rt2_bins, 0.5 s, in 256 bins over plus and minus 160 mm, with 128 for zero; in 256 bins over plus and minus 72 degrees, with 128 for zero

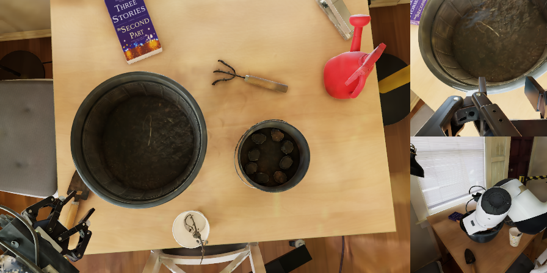R 609 133 231, 39 -54 -75, -92 -24 -31, 49. Camera 549 -159 947, 9 0 -100, -46 -89 -4

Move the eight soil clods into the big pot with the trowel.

0 137 178 60 105 143 151 114
